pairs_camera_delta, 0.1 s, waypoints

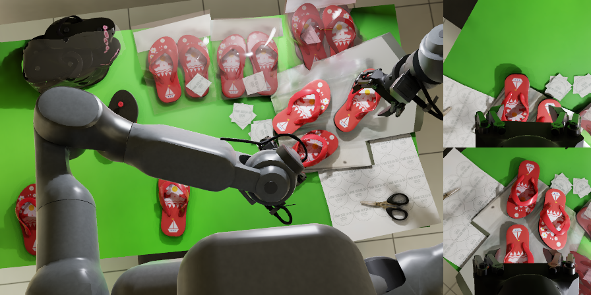R 326 -101 1219, -19 21 96, -77 -64 -1, 76. L 141 25 1217, 19 -6 98, -67 -73 9, 77. Camera 1339, 0 -16 -99

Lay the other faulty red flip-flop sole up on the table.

R: position x=+0 y=+0 z=+1 rotation rx=+0.1 ry=-0.3 rz=-0.3 grip=+1 | L: position x=-35 y=-3 z=-1 rotation rx=-0.4 ry=-0.4 rz=-3.0 grip=+5
